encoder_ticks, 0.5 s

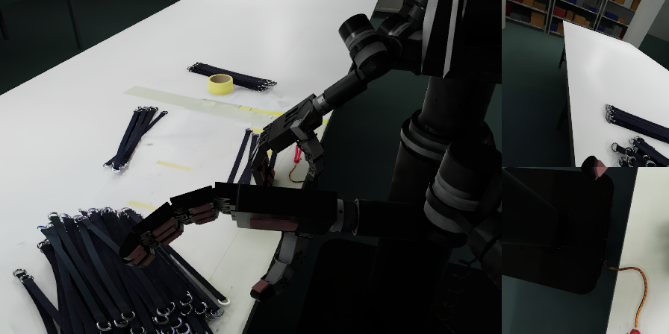R joints 119 -103 -145 -81 -19 75 49, 286 -5 79, 5 77 -63, 40 -60 -70, 104, tips -35 86 167, 34 195 215, 31 218 187, 29 242 161. L joints 95 61 138 119 76 -68 147, 282 479 209, 57 -2 -82, -53 -77 -35, 122, tips -34 -91 164, 69 -223 214, 65 -250 188, 62 -267 155. Camera 134 862 704, 26 -78 -57, -95 -32 0
3401,881,398,1122,1833,2898,2606,104,-35,86,167,34,195,215,31,218,187,29,242,161,3124,2746,3620,3406,2918,1271,3722,122,-34,-91,164,69,-223,214,65,-250,188,62,-267,155

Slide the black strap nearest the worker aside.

3391,939,411,1058,1873,2900,2576,104,-36,85,166,33,195,215,31,218,187,29,242,161,3124,2746,3620,3406,2918,1271,3722,122,-34,-91,164,69,-223,214,65,-250,188,61,-267,155
